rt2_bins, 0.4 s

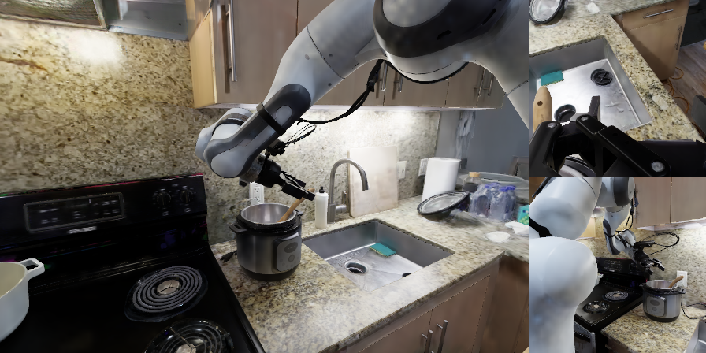R 554 18 327, -22 -87 -44, -95 30 -11, 85. Camera 4 423 537, 88 -42 -24, -43 -90 -1

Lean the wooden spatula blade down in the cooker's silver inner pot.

0 119 130 132 128 128 128 1
